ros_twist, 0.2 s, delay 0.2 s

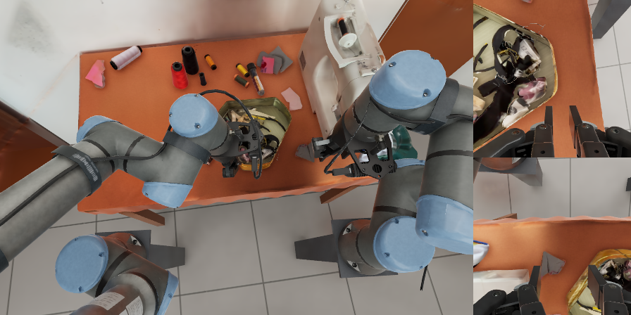R 205 -215 248, 0 0 -100, -7 100 0, 48. L 242 5 146, 6 -26 -96, -100 5 -7, 17. Camera 1 18 864, 32 -2 -95, -5 -100 0

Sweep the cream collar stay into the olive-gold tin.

finished: true
